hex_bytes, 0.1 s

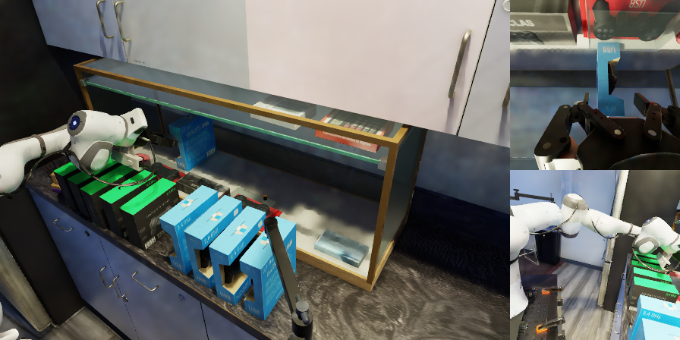R -335 604 1112, 48 56 67, -81 0 58, 81. Camera 793, -3 56 83, 100 6 0

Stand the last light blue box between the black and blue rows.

7D08008457FE7E8804126
